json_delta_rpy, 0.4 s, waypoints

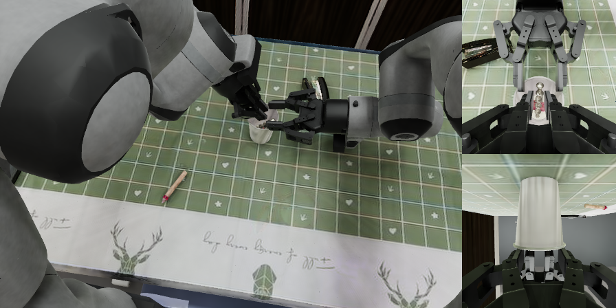R 489 -3 99, -5 98 -18, -100 -5 0, 44. L 489 32 108, 3 -57 -82, -100 -5 0, 16. Camera 6 -5 812, 45 10 -89, 20 -98 0

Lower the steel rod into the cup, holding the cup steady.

{"right": {"position": {"x": 0.2, "y": -14.5, "z": 18.6}, "rotation": {"roll": 0.0, "pitch": -0.1, "yaw": -0.1}}, "left": {"position": {"x": -9.0, "y": 38.3, "z": 61.5}, "rotation": {"roll": 2.7, "pitch": 0.2, "yaw": -0.1}}}
